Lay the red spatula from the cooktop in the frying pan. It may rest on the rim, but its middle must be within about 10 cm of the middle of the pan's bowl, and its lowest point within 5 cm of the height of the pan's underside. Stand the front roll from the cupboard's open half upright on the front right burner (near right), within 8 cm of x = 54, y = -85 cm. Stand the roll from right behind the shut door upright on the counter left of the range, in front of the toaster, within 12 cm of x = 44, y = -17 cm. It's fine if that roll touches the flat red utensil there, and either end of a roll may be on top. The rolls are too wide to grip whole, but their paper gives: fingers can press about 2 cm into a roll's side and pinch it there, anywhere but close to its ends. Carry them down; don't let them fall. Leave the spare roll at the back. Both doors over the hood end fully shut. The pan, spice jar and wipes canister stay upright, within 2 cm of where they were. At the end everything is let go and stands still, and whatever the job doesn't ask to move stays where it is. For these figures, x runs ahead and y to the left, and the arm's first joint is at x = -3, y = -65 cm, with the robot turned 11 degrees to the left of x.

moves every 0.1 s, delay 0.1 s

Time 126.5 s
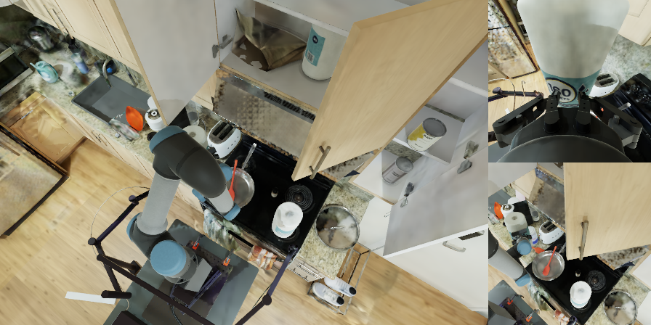C563 R446817421454566560581504558037

R503588558
R494597552501502499490
R485605545502502499490
R476618540502503499490
R478596529502502499490
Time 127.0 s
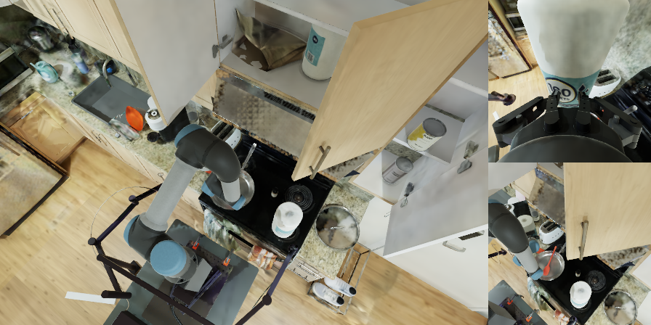C563 R447846440456566561582502557037

R471601522503503499490
R465603513503503500490
R459609505503503500490
R455609497503502501490
R454602489503502501490
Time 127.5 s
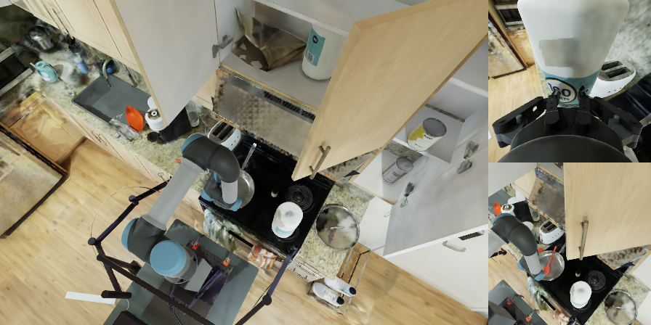C563 R438878447458564564584501554037

R457589484503502501490
R464572483503502501490
R473552485
R483533489
R491519493
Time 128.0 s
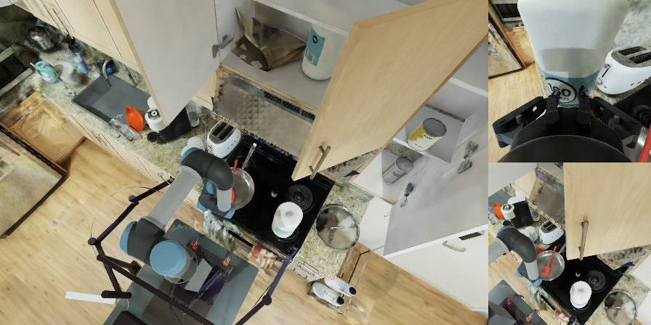C563 R425905443458562567585500553037

R496510497
R498505499
hold
hold
hold
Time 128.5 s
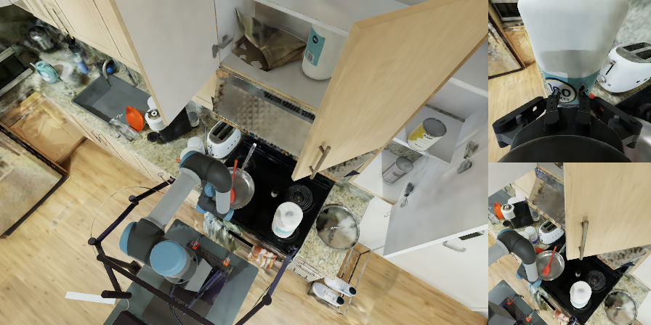C563 R424908442459561567585500552037

R501498500
R501498500
R501498500
R501498501
R501498502
R502498502
R502498502
R501499501
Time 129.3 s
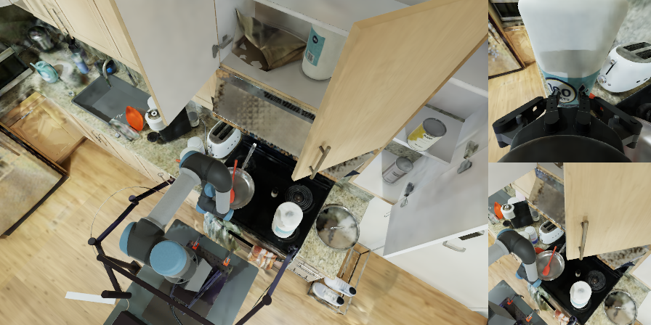C563 R424907442459562567585500553037

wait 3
R500506500
R500512500
R500518500
R499521498
R499521498
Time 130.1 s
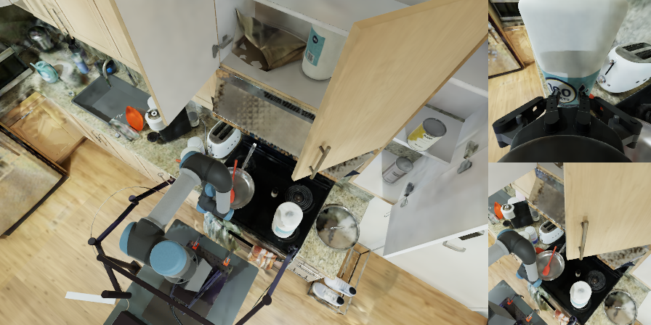C563 R424909443459561567585499553037

R499519497
R499516497
R499515497
R498513496
R498513496
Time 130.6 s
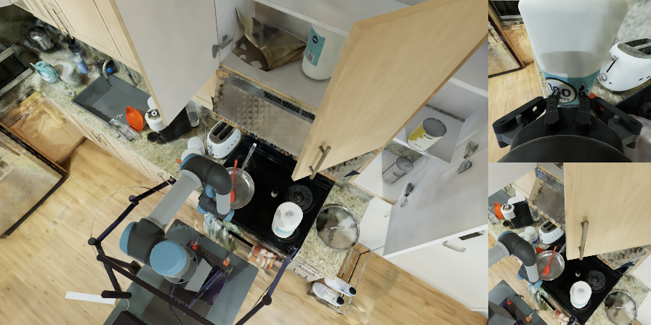C563 R424913443459561568585499552037

R498511496
R498508496
R498507497499500500540
R498505497499500500540
R498505497499500500540
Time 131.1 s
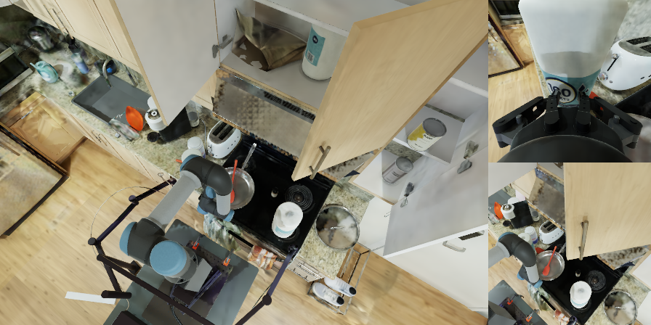C563 R424915443459561568585499552037

R498505496499500500540
R498505496499500500540
R498504497499500500525
R499502498500500500510
R499501499500500500508
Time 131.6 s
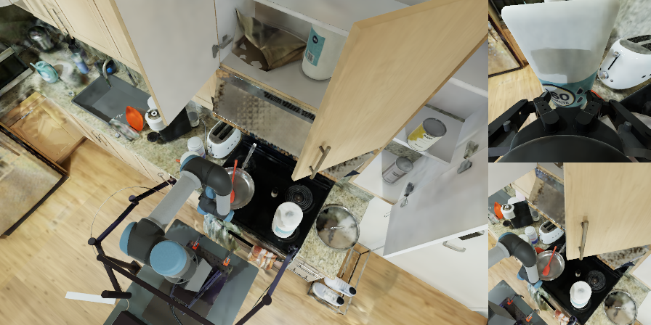C563 R424916443459562567585500552080

hold
hold
hold
hold
hold
hold
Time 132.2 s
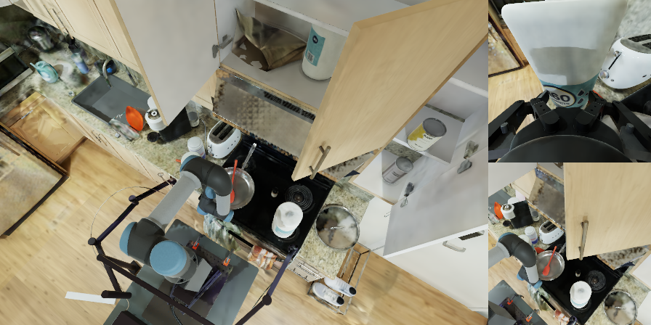C563 R424916443459562567585500552085

hold
R503498495
R506497490
R510495486
R513494484
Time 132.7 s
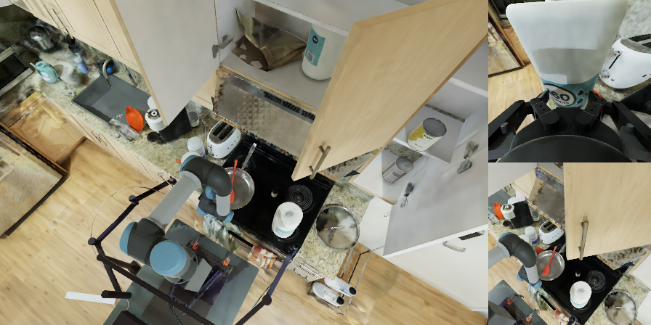C563 R424916441459562567585500552085

R513493485
R513490486500500500460
R513486487500500500460
R513483488501500500460
R513481488
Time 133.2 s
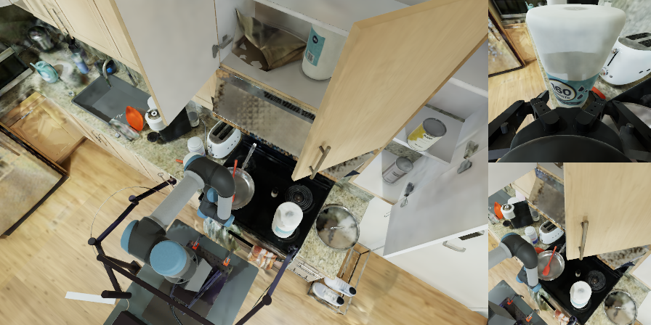C563 R427914436459562567585500553077

R513480488501500500460
R513480488501500500460
R512483491500500500460
R511481492500500500460
R510480494500500499469
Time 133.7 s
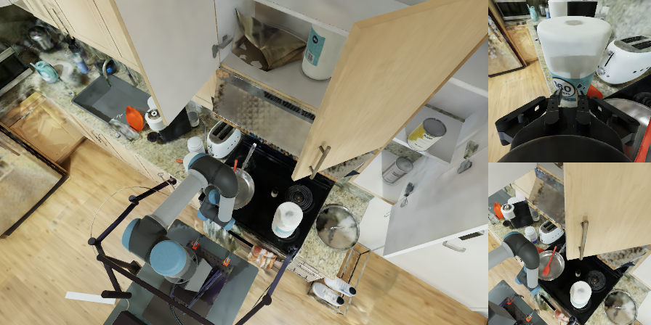C563 R429909432458562567585500553023

R509478494501500499484
R509476495501500499495
R508478496
R507483498
R505488499
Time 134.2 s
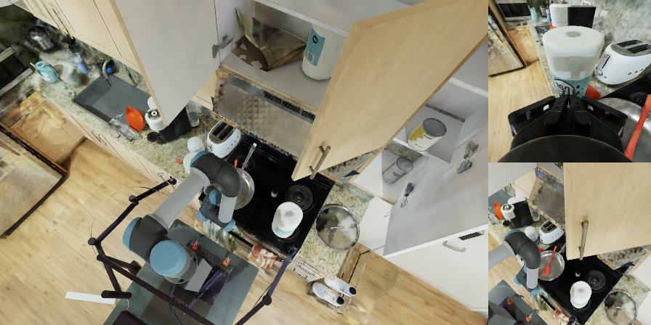C563 R431904429458562567585500553001

R504492500
R504495501
R504496502
R504497502
R503497502
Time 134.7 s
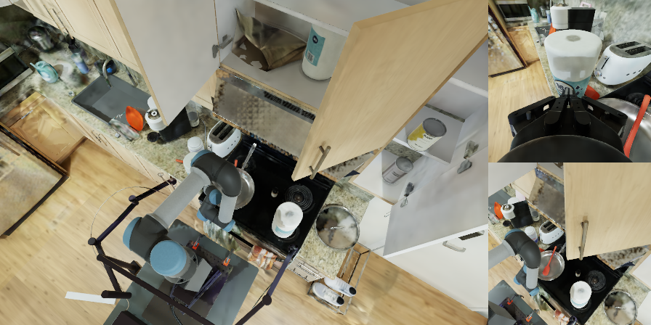C563 R431902429458562567585500553001

R503498502
R501499501
hold
hold
hold
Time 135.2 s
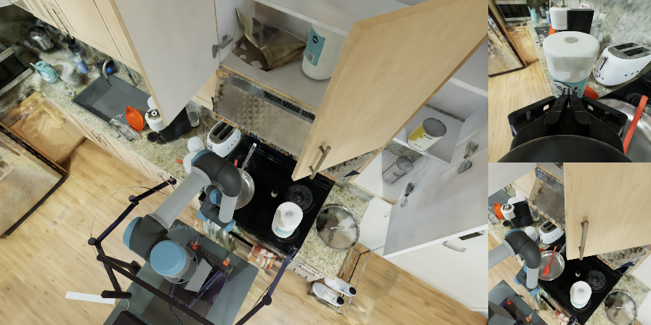C563 R432901429459561567585499553001

hold
R502494500499501500499
R509478501496503500499
R519454500493505500499
R527428495489508499499
R531406487487511498499
R530393476485512498499
R524392466484512498499
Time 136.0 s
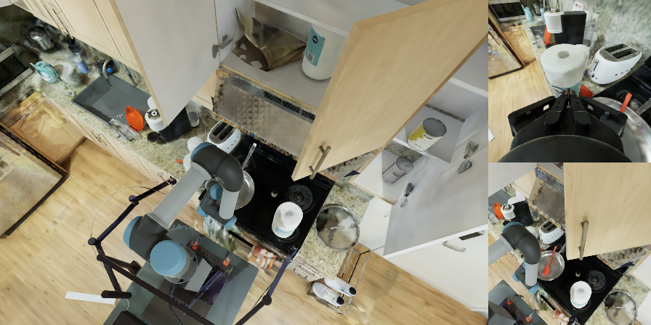C563 R438886429463567565588503548001

R517402460485511498499
R510424463488509499499
R505449473492506499499
R503471482495504499499
R501485490498502500499
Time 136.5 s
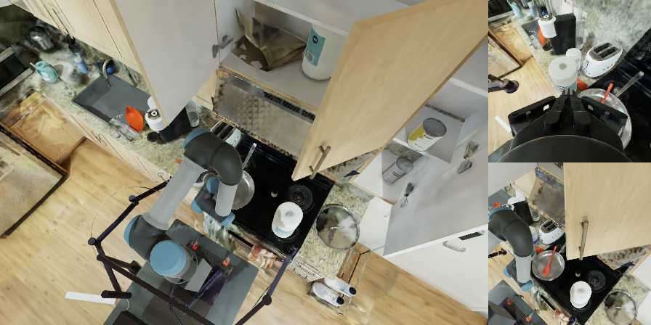C563 R443859419470575558592507538001

R501494495
R501497498
R501499499
hold
hold
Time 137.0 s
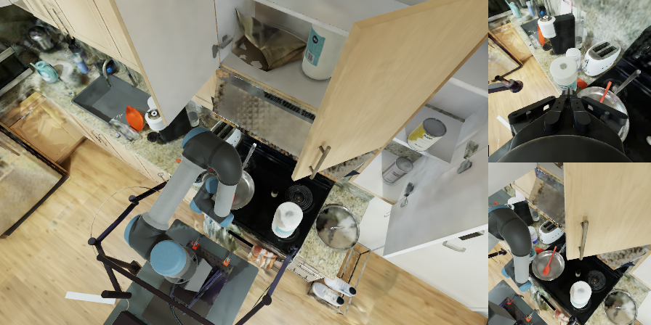C563 R443857417471576558593508537001

hold
R499499502499500500499
R499496506497501499499
R498489513495503497499
R497479522492505495499
R494467531490508493499
R489452539488511491499
R482434545488514488499
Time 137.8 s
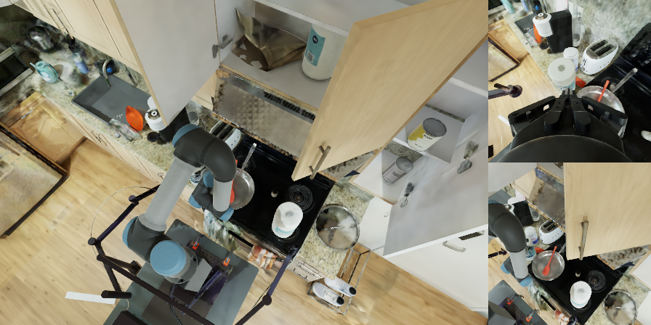C563 R443851423477582553595507531001

R473413548489517486499
R463391546491520484499
R468409535494516487499
R459391528497518486499
R450372520501520485499
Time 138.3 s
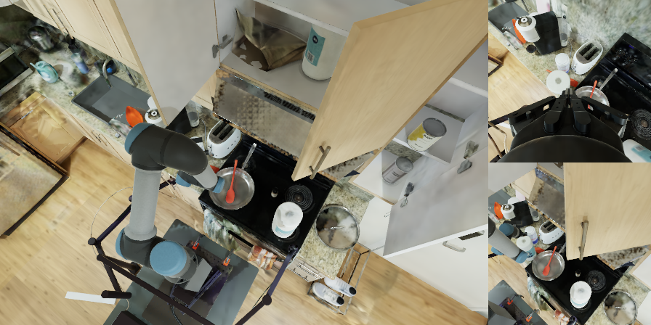C563 R436828435496589546599497515001

R458394513502516488499
R449371503506518487499
R461402499506513490499
R452376488509516489499
R463404488508512492499
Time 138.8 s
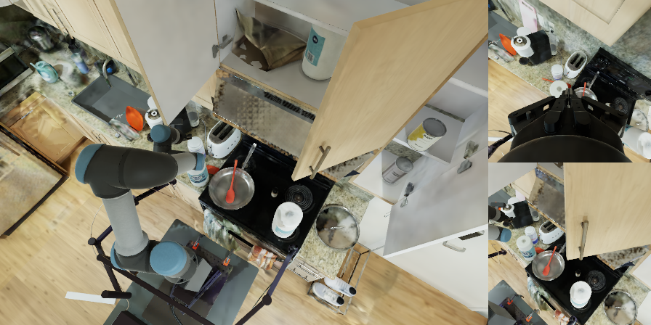C563 R422791439517587547598483496001

R455375474512516491499
R465403477510512493499
R458374461515515493499
R468402468512511495499
R464376450517514494499
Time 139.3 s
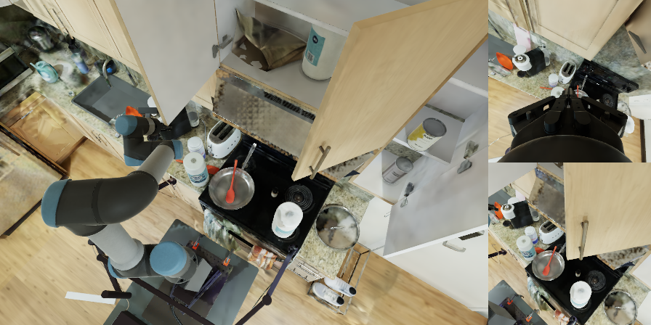C563 R412761432530580552595476481001

R474404459513511496499
R473381441518513496499
R480408453514510497499
R481389435519511498499
R485377421522512498499
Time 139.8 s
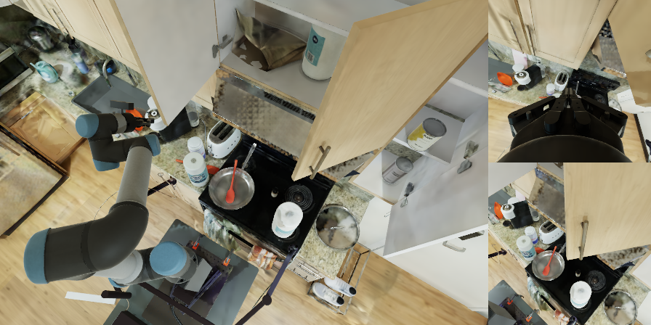C563 R403729418542570559590476465001

R489400434519509499499
R494394425521509500499
R500399423521509501499
R505403422521508502499
R508415428519507502499
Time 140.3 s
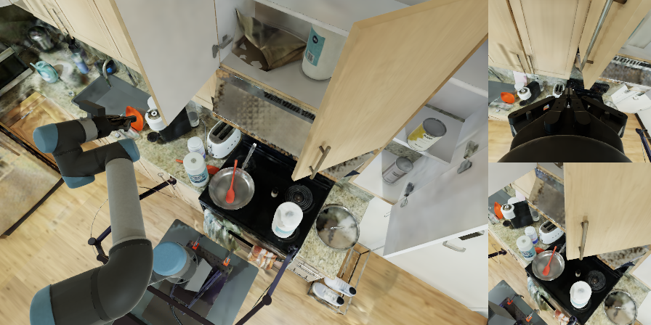C563 R400698397549556567586483451001

R508435444515505502499
R506457463510503501499
R503475478506502501499
R501486489503501500499
R500493495
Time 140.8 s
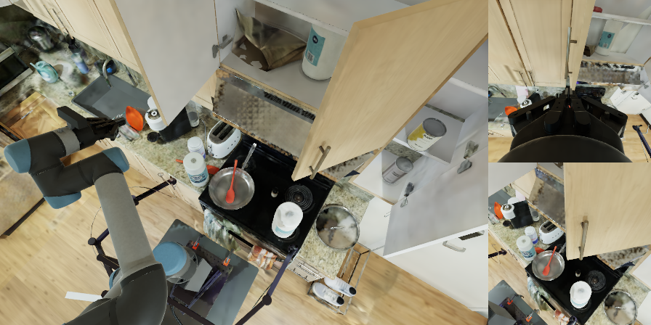C563 R402680381552547571583491445001

R499496498
R499497499
R499498500
hold
hold
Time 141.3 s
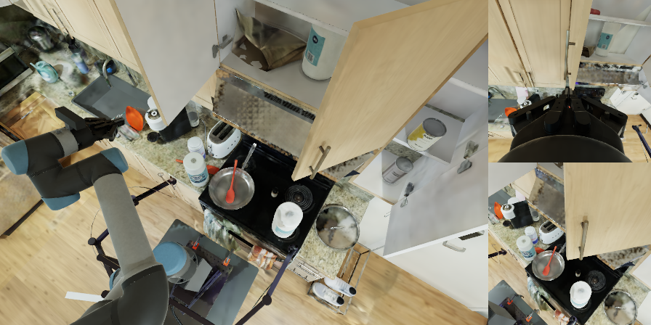C563 R402678380553546572583492444001

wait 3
R500498502
R502492509500504501499
R504482518500508501499
R508470529500513502499
R512459539500519502499
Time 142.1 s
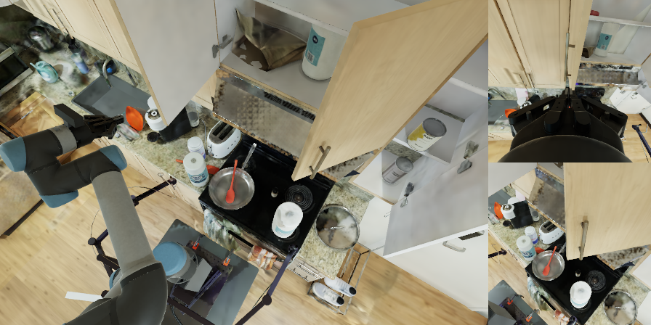C563 R402676382554546570581492442001

R517450548501523502499
R522444554502526502499
R526440558503529501499
R530440559503530500499
R533442558504529499499
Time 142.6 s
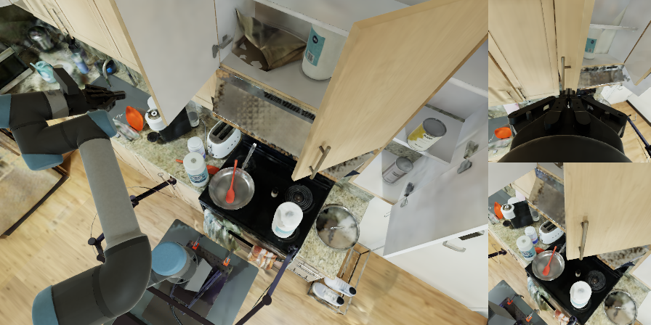C563 R407661396568546557566495425001

R535447555505528498499
R535454550505525498499
R533461543505522497499
R528470535504518497499
R522479525503513498499
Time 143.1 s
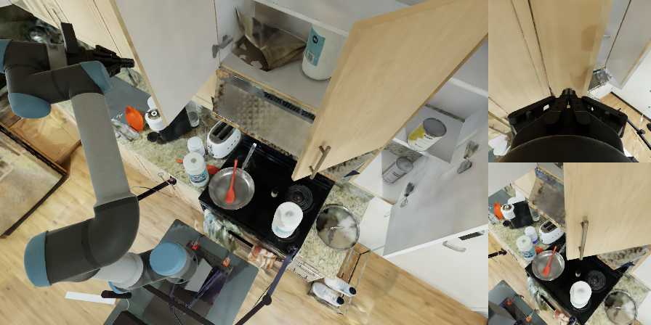C563 R417645411582543538543499410001

R515487516502509498499
R509494510501505499499
R505498505500503499499
R503500503
R502501502
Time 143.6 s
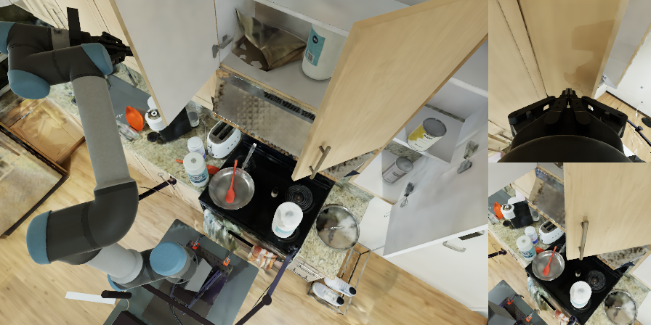C563 R421640416586541532535500406001

R502501502
R502501501
hold
hold
hold
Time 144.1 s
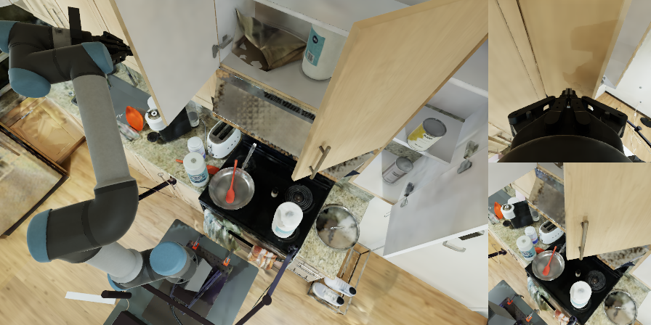C563 R422641417586540531534499406001

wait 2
R505500497
R510500494500501501499
R515500491
R518499489
R520499487
R519499488500501501499
R520499488500502501499
